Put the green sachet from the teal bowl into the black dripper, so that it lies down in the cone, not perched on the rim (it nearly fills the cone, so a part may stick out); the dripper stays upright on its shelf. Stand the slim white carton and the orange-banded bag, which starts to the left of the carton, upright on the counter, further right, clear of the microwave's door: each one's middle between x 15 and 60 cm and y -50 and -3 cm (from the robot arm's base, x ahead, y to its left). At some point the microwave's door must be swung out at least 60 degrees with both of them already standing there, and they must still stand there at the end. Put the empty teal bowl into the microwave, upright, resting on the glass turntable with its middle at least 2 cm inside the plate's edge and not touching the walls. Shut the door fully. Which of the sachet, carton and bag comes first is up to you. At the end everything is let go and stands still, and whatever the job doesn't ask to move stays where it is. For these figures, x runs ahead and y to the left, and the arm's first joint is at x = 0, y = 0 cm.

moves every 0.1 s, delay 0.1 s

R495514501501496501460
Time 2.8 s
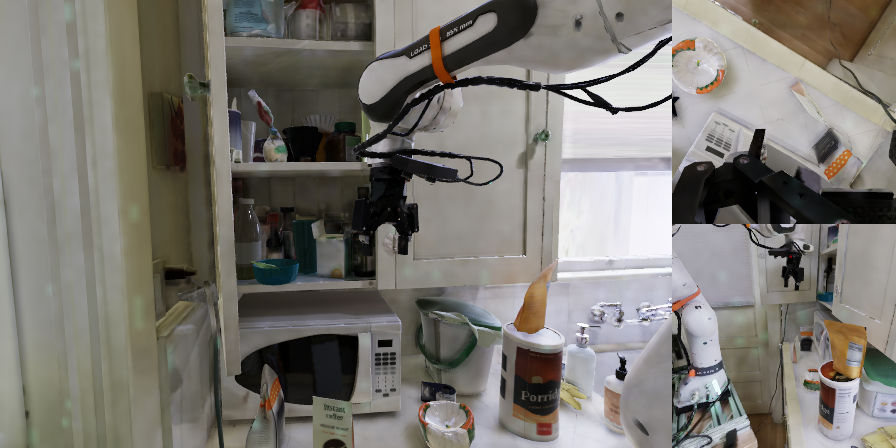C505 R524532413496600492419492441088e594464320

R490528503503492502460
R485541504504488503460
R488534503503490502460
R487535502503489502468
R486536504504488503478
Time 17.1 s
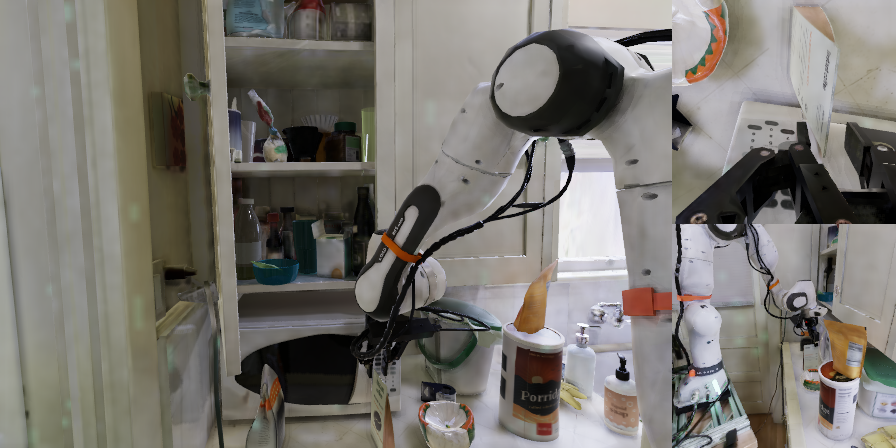C505 R523606447496598520403500477033e570470355

R501499497
R501500497
R502501496
R501501497
R501500498
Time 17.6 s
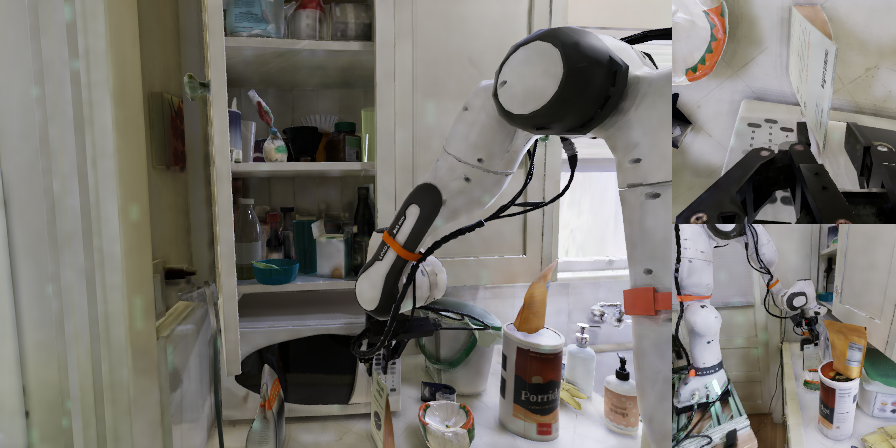C505 R523605447495598521403500477033e570470354

hold
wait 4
R501507497
R502513493
R502516492500501500500
R500513495
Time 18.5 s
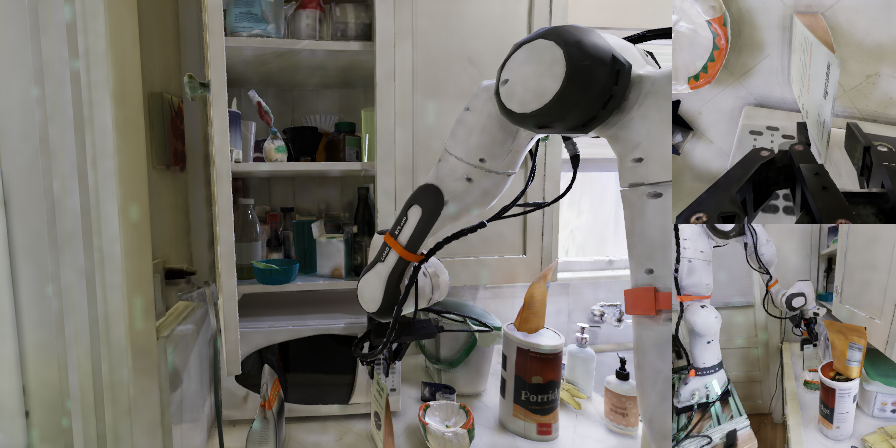C505 R524606445496598520403500477033e571470354

R499513497
R499512499
R499513499
R499514500
R498515500
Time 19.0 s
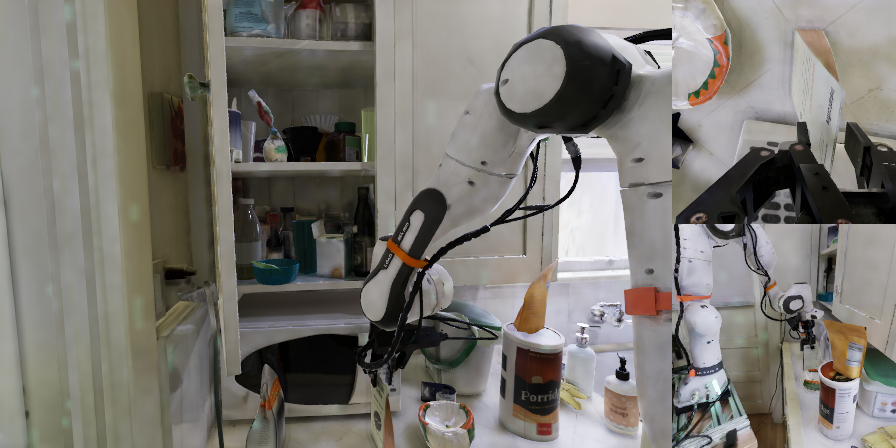C505 R526609442496598519403500477033e571470354

R498515500
R497513501
R497511502
R497508504
R496507505
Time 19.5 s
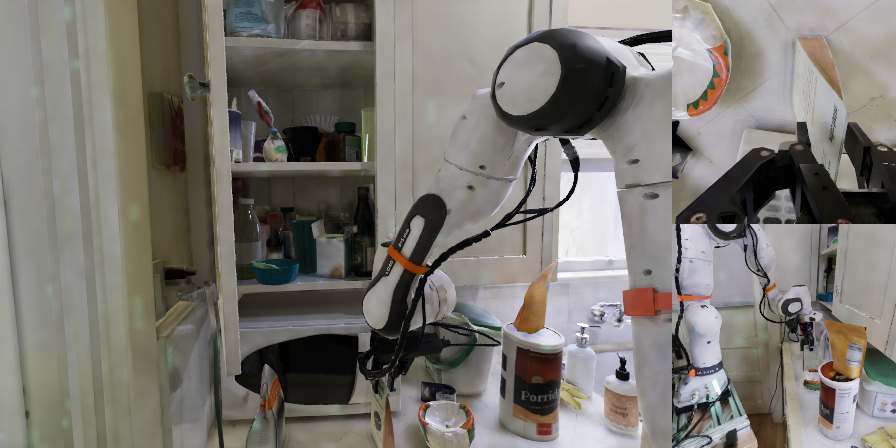C505 R526612440496598519403500477033e570470355

R496506505
R496506505
R497506504
R497505503
R498503503
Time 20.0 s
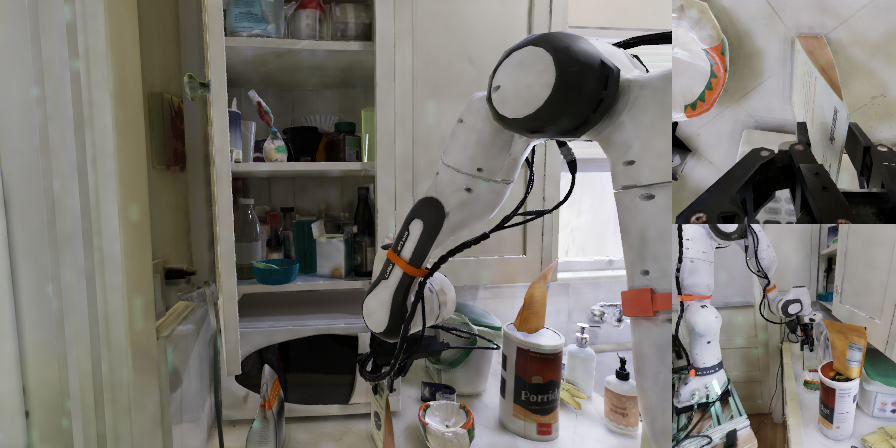C505 R526613441495598520403500478033e569471355

R498500503
R498499503
R498498502
hold
hold
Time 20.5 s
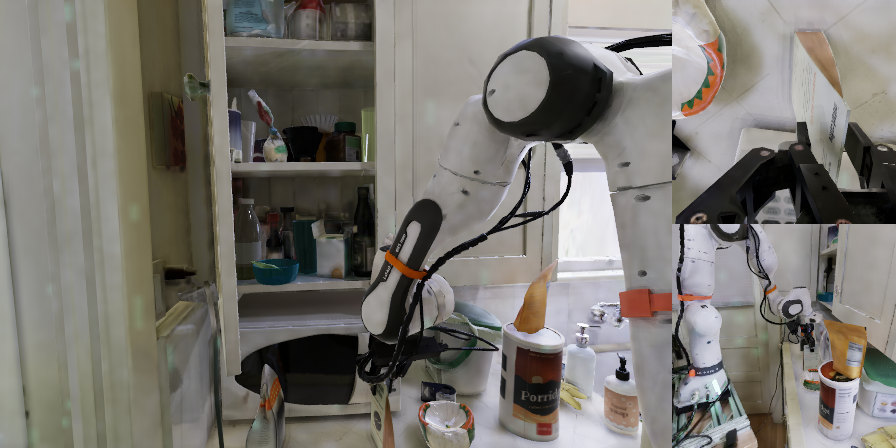C505 R525613442495598521402500478033e568471356

hold
hold
hold
hold
hold
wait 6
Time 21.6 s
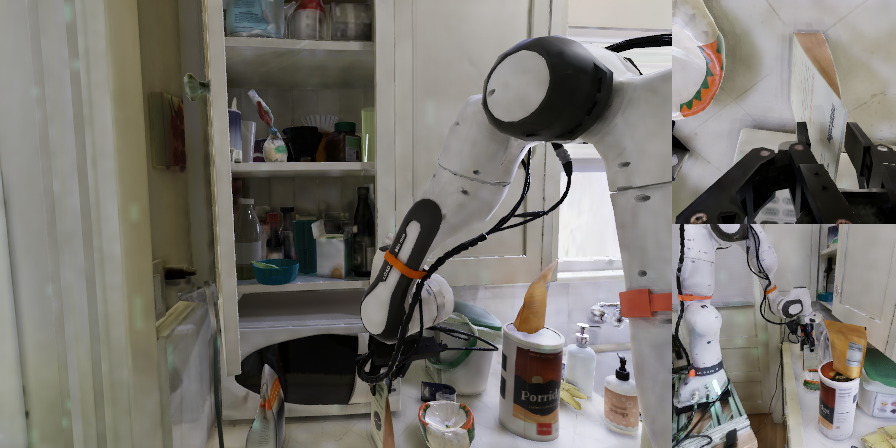C505 R525613441495598520402500478033e568471356

hold
R500499500500501500468
R500499500500501500468
R500499500500501500472
R501499500500500500482
R502492501500500500491
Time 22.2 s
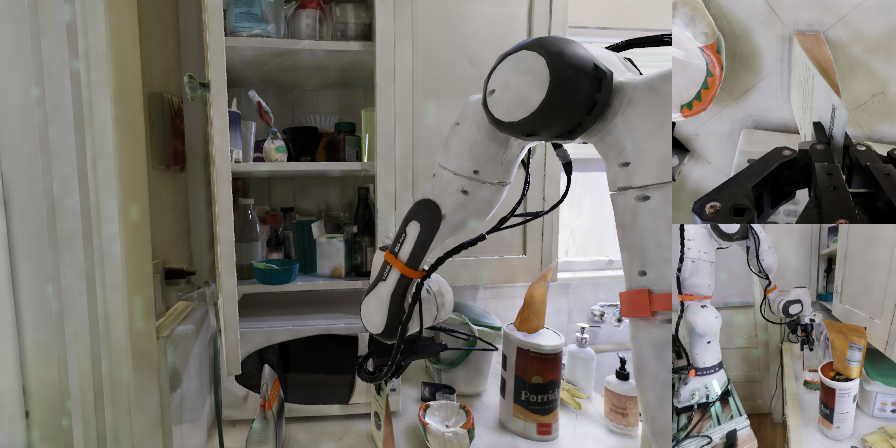C505 R525613441496598520402500479009e568471356

R503484502500500500493
R512484507500500500493
R519485510500500500493
R520488509
R521493509
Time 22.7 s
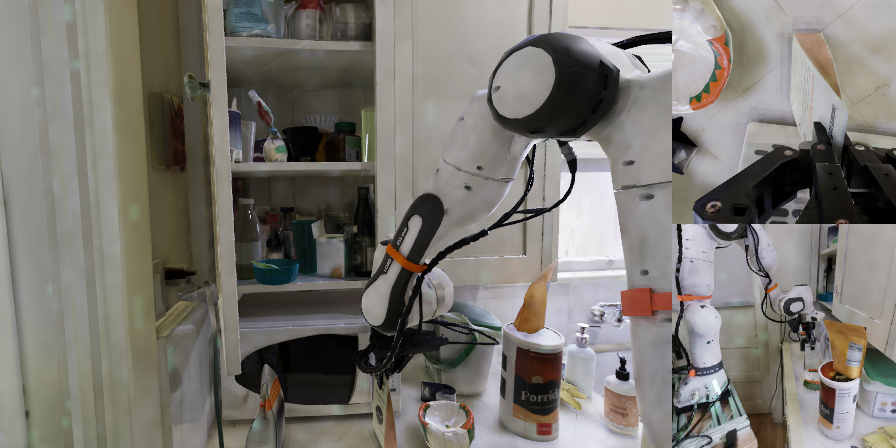C505 R527611444496598520402500480008e570471355

R518496508
R516498507
R513499506
R509502504
R506505503
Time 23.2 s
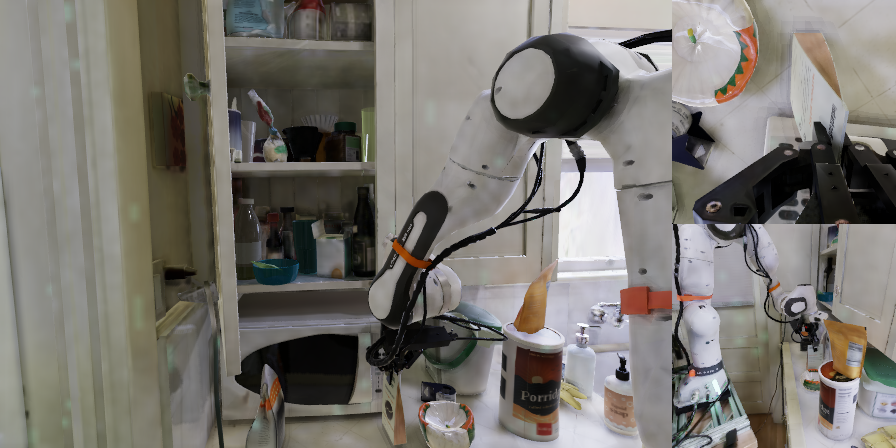C505 R533610446496598520402500481008e571471356

R504508502
R504511502
R503510503
R502508504
R501505505502498500493
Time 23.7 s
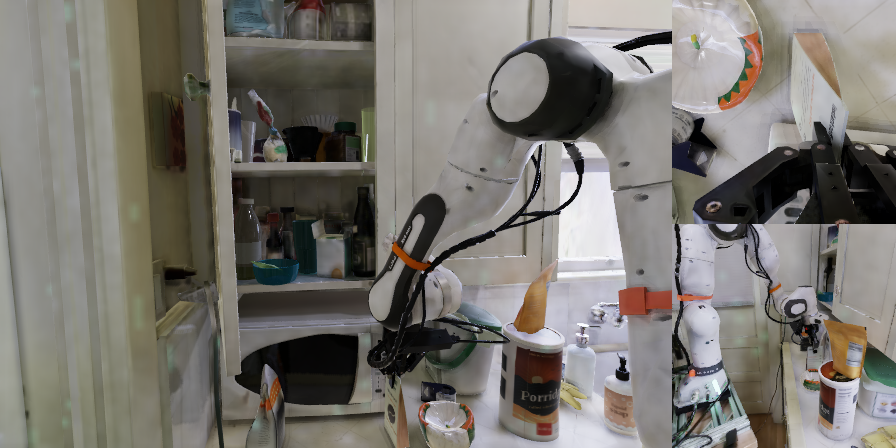C505 R534612446497598518402500481008e571471357

R501503506503498501493
R500502506503498501493
R501501506503498501493
R501502504
R501502502
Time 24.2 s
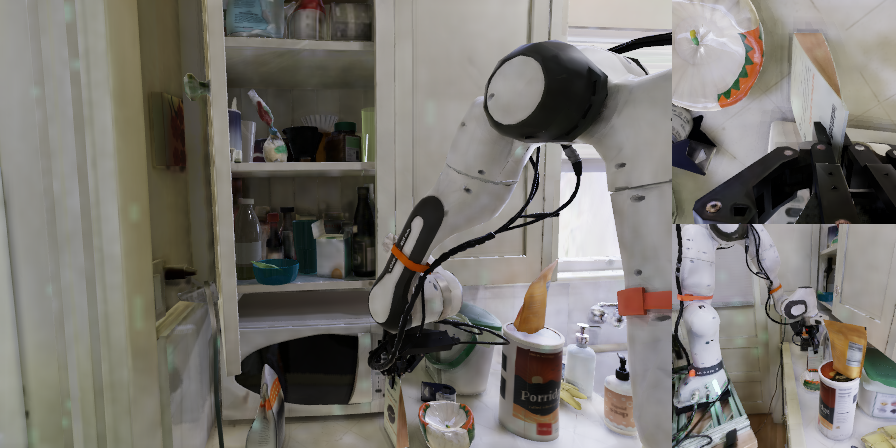C505 R534613447496598520402500480008e570472358

hold
hold
R500499498
R500499498
R501499498
R501499498500500500540
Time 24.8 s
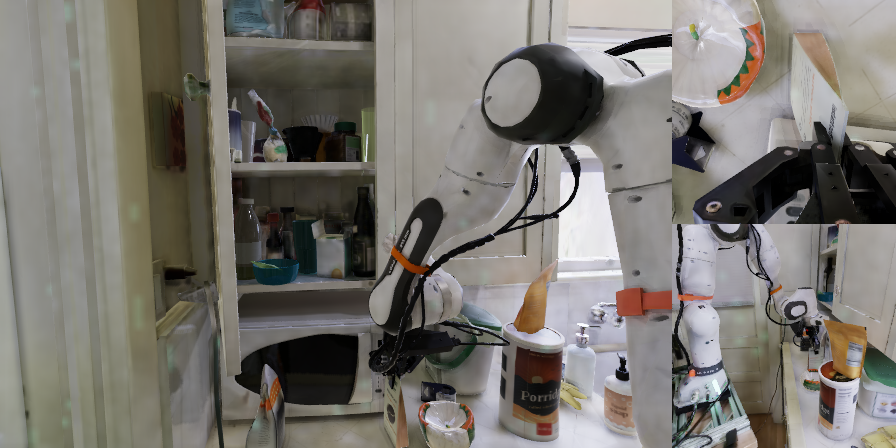C505 R534613448496598520402500479008e570472358

R501499498500500500540
R500476498500500500540
R500453498500500500540
R489442496500499500536
R480440494500499500527
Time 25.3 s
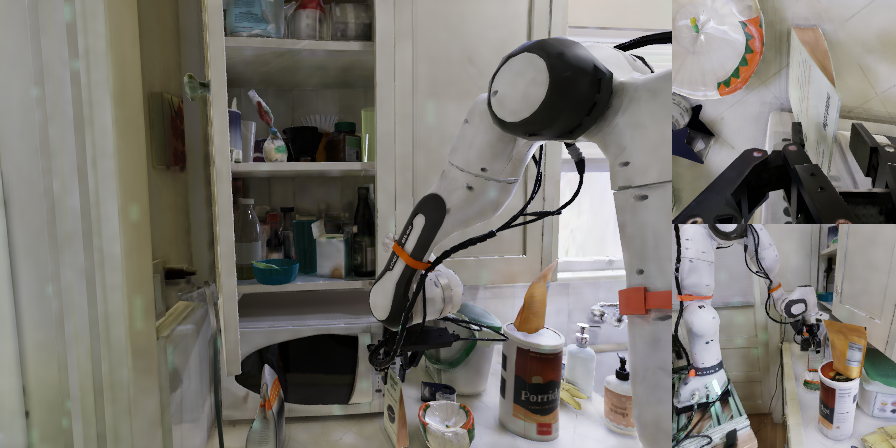C505 R533609448495598521403500478044e571471356

R467456491500499500517
R458474489500499499507
R453489490500499498500
R465497493
R465500496500500498500
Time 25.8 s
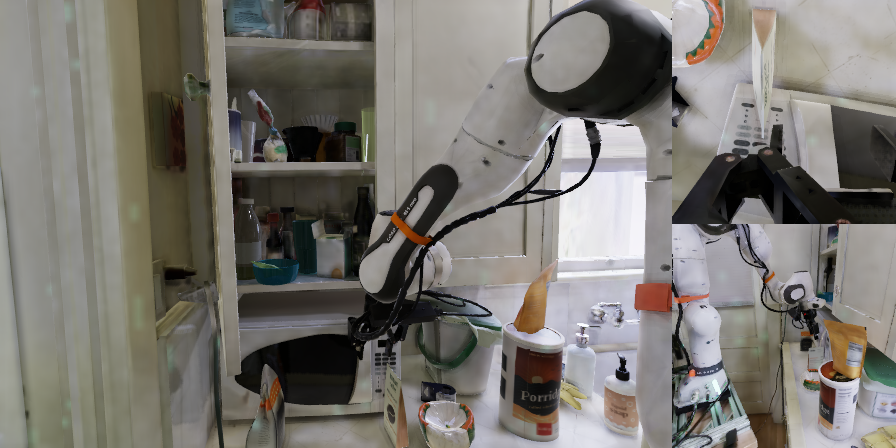C505 R520595445491597524403498474066e576467348

R464501499501499498500
R457501500
R464501501
R462502501501499498500
R460502502502499497500
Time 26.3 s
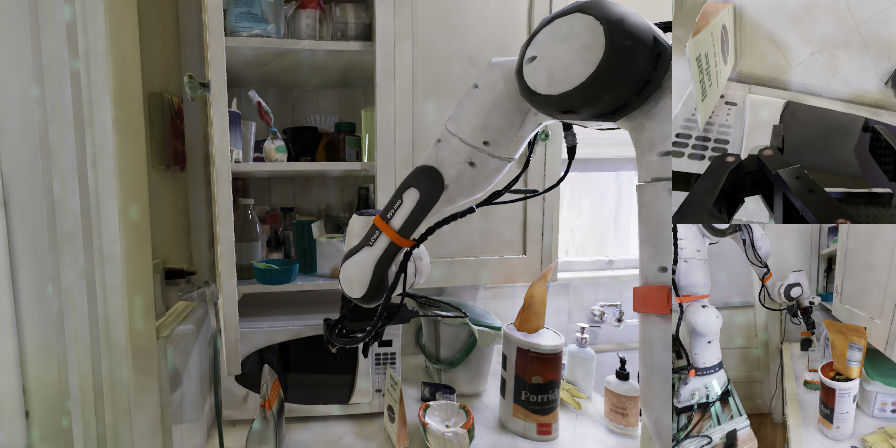C505 R507594442490596525404497471066e572468349

R454501501502499498500
R463502502
R461502502501500498500
R460502502502499497500
R454501501502499497500
